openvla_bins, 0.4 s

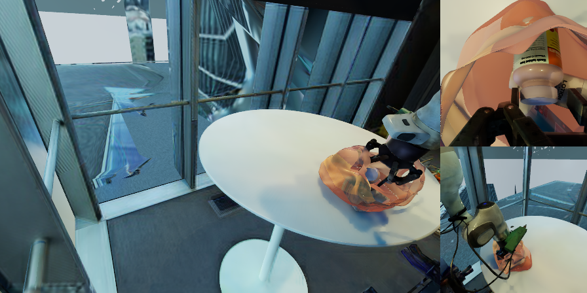R 454 88 636, -14 66 74, 59 65 -47, 57. Camera 449, 6 -86 -51

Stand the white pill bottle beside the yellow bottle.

128 128 128 129 128 127 8
